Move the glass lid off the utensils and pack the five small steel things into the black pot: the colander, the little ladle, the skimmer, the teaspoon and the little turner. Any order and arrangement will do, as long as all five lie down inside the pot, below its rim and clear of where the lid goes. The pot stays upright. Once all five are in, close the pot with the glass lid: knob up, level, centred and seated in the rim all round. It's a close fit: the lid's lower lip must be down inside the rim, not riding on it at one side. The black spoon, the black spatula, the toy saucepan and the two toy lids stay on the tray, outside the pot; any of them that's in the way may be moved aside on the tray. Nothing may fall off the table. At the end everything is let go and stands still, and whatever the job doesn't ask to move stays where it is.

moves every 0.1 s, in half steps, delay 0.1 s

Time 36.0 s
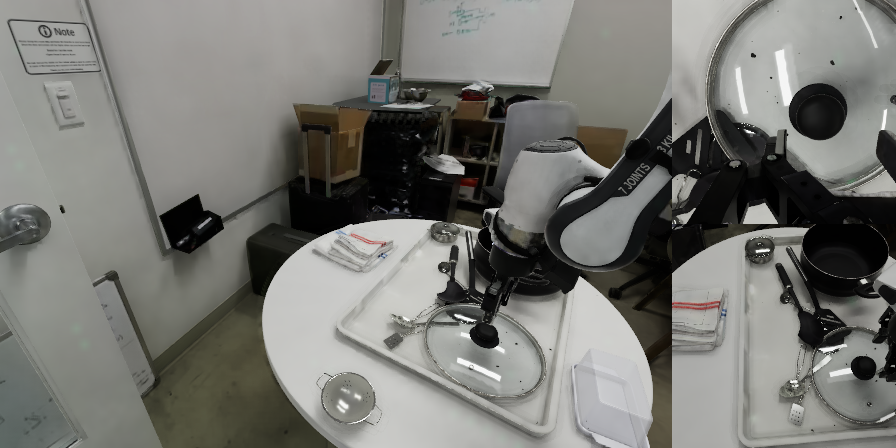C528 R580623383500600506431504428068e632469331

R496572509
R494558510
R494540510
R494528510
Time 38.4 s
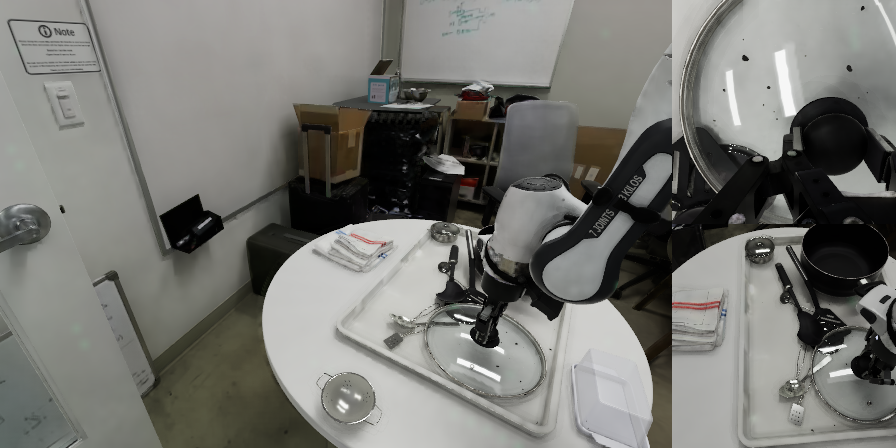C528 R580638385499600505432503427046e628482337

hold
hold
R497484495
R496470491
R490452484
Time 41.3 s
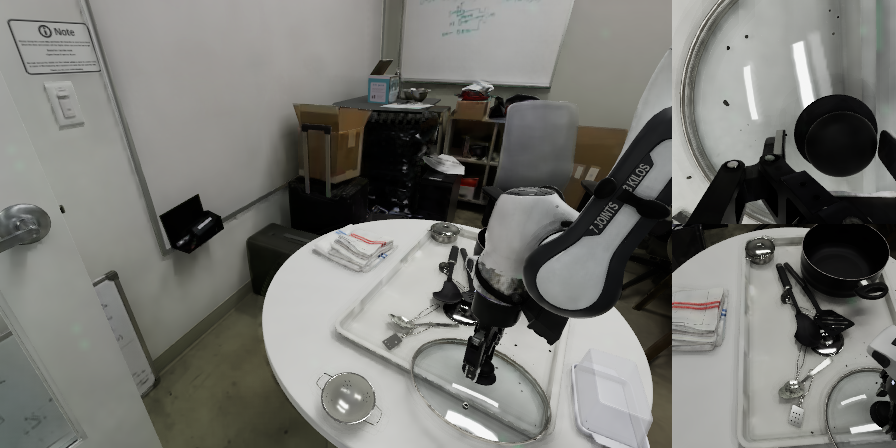C528 R567638361493599488432487428070e629481337

R504494499
R504494499
R504494499
R504494499
R504494499
R504494499
R504496499
R505498497
R505498495
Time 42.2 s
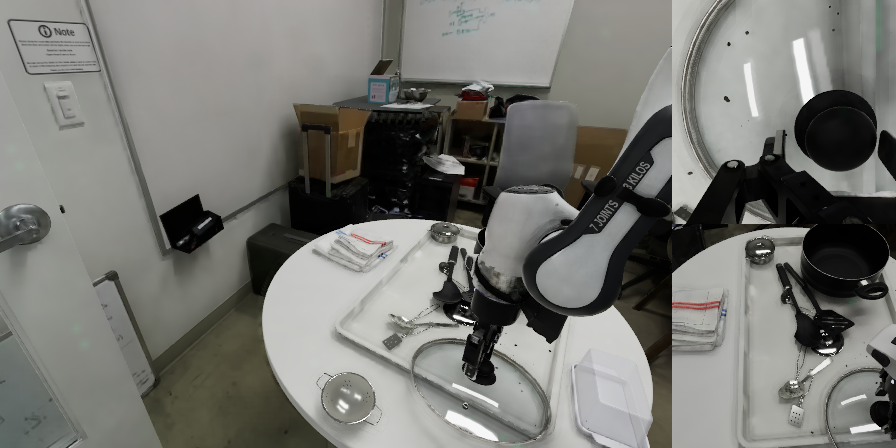C528 R566637362492599489432487428070e629480337

R505500495
R503500497
hold
hold
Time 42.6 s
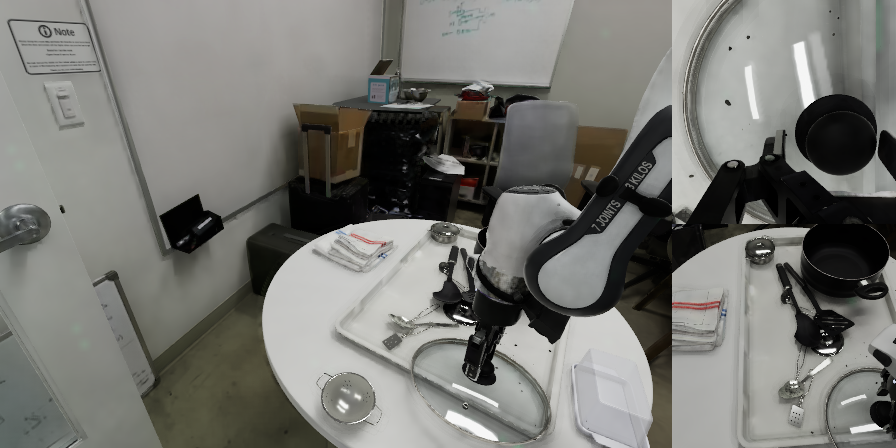C528 R567637361493599488432487428070e629480336

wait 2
R500480500
R500460502
R500424508502496500500
R503394512502494498500
R497398533504478499500
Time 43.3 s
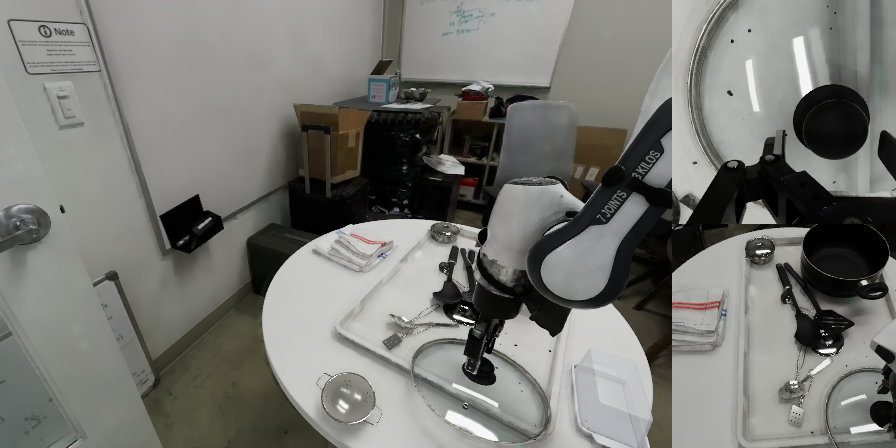C528 R566632362492599490432487428070e630476335

R493412553506464499500
R487450583510444500490
R480486605512430499490
R468512624514422499487
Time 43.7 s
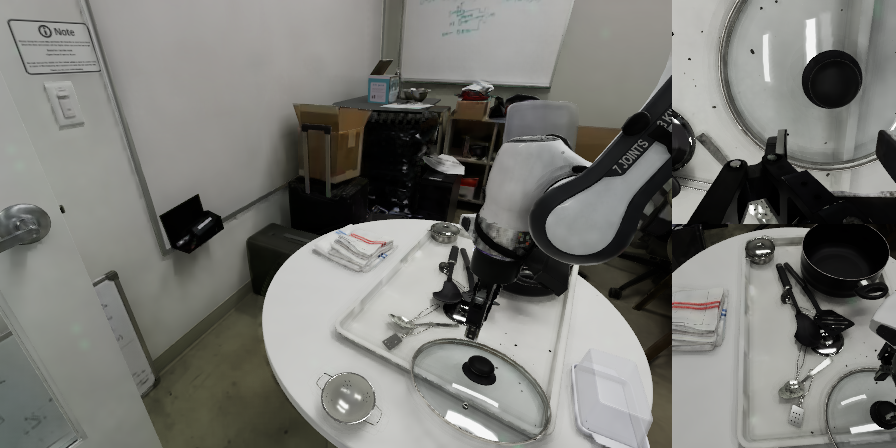C528 R564618370493600494446491416063e634469333

R458528634514418499494
R449540638514416499490
R443546640514416499494
R441548640514416497490
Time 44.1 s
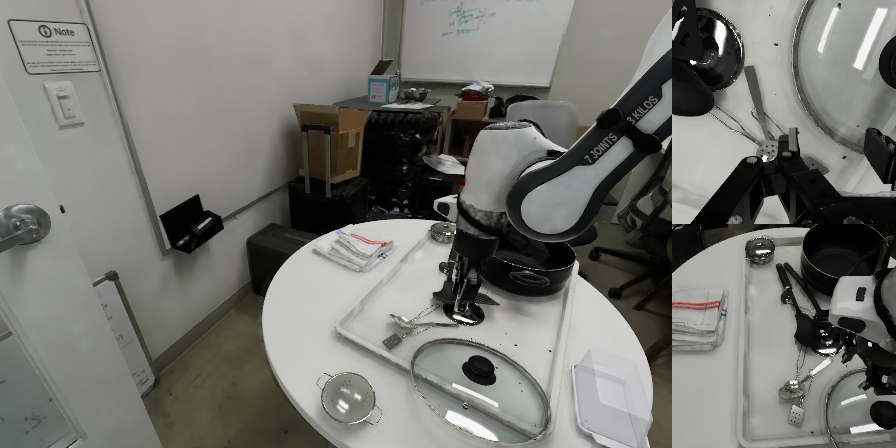C528 R561617387495600501483500401050e635474338

R438546639513416495494
R436544639513416495490
R436544639513416493494
R446550627509424494491
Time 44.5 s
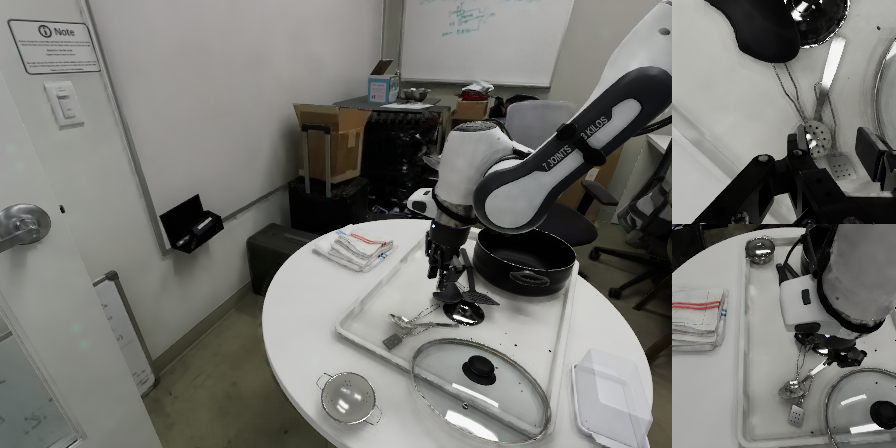C528 R554619405497600508525509404038e633486344

R456558614507432492500
R475578583502448491500
R492594557498462492500
R501590531495476495500
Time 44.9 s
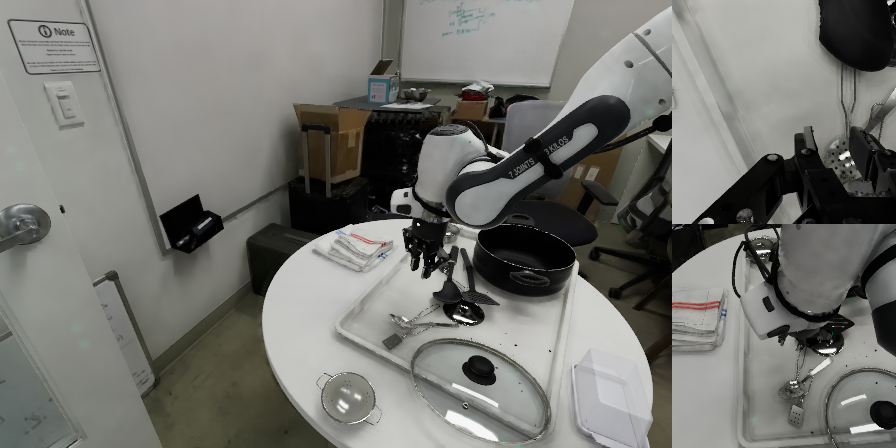C528 R550624418499599512555511417031e631499348

R504578518495486497500
R503552514496492499500
R501532514
R499518515
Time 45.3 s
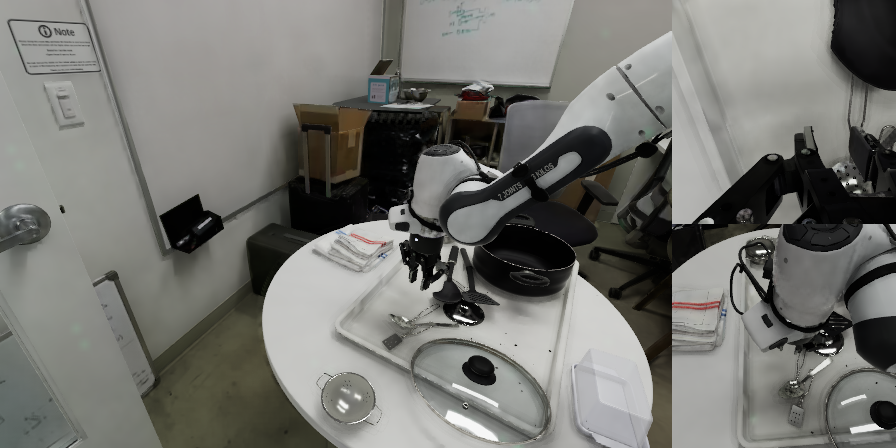C528 R550633419500599511561509421031e630508349

R501514512
R502516510
R504520509
R502518510
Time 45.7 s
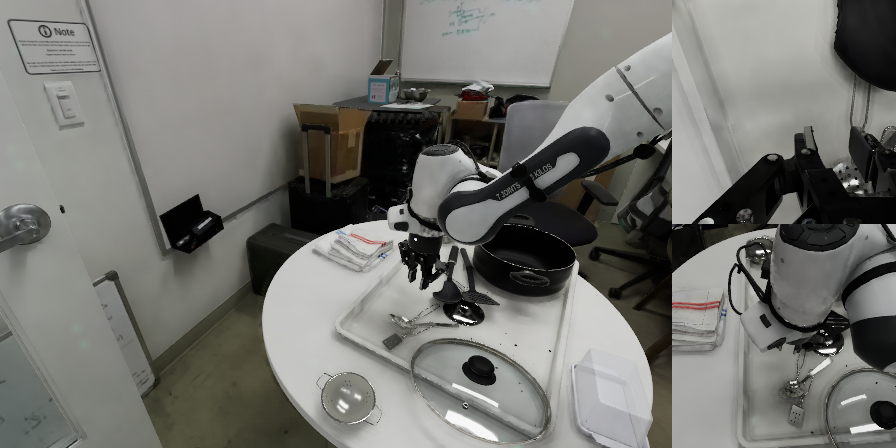C528 R550633420501599511562508422031e630509349

R500514510
R500506508
R497500505
R496496501
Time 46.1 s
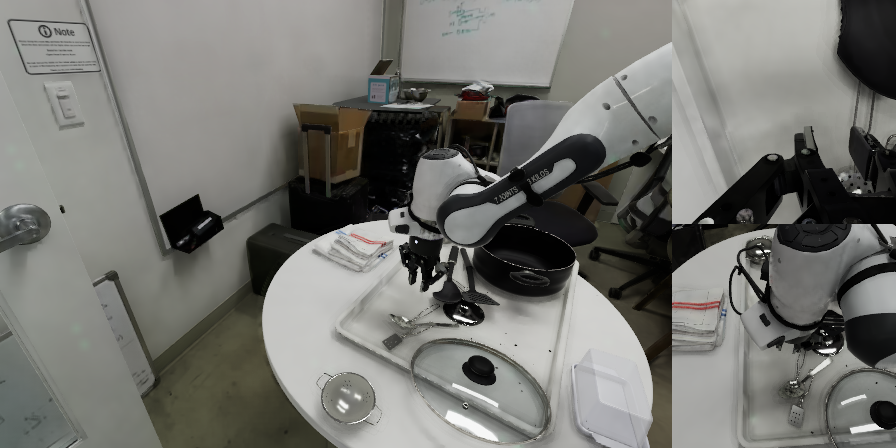C528 R551636421500600510562508422031e631512350

R497494497
R499496496
R501498496
R503498497
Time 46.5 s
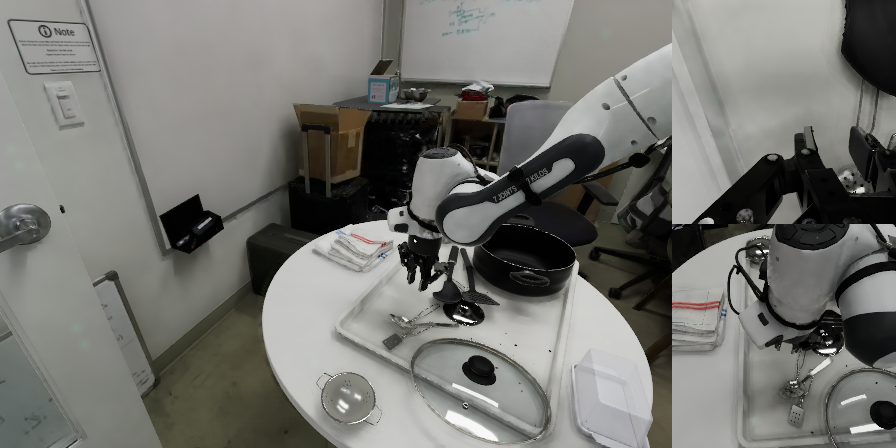C528 R550635421499600510562508422031e631513350

R503498497
R503498497
R503498497
R503498497
R504498499
R504498499
R504498499
R504498499
R511512495498502498500
R518524490493502497500
R527542482491504498500
R529554475489504498500
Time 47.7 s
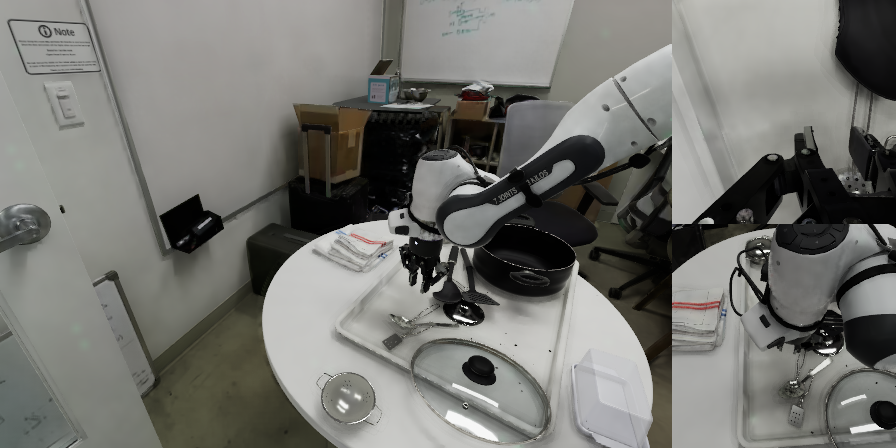C528 R552637420501600509562506422031e631513350

R527562474489504498500
R523562474492504500500
R516552478492502500500
R509542484494502501500
